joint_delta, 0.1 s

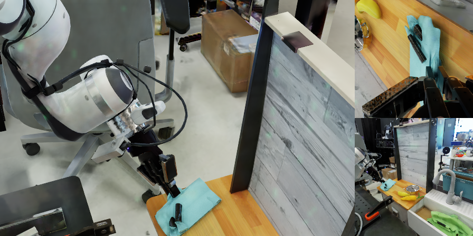R joints 56 66 -16 -90 -38 133 51, 521 286 40, 33 -62 -71, -34 63 -70, 9. Camera 296 -405 886, 25 72 -65, 95 -33 0

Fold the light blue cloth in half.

R500499499498500502499491
